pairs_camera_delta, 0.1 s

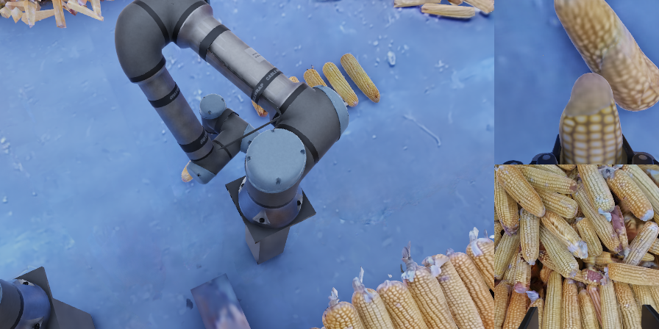R -385 463 403, 20 77 61, -90 39 -21, 87. L -97 -27 1514, 0 45 89, -37 -83 42, 47. Camera 1410, 0 -44 -90

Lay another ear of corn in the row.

R: grip=+1 | L: position x=+2 y=-35 z=-22 rotation rx=+0.4 ry=+8.4 rz=+17.3 grip=-41
